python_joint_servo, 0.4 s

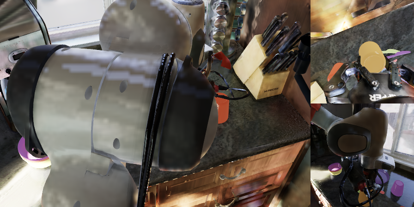R joints -12 -5 -20 -133 -2 127 -12, 413 -261 145, -4 2 -100, 34 94 1, 63. Camera -201 -12 860, 67 -20 -72, -29 -96 0
arm.servo_j([-0.213, -0.091, -0.352, -2.324, -0.028, 2.221, -0.214])
arm.gripper.move(0.063)

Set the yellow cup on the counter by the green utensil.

arm.servo_j([-0.194, -0.208, -0.296, -2.558, -0.083, 2.382, -0.085])
arm.gripper.move(0.023)
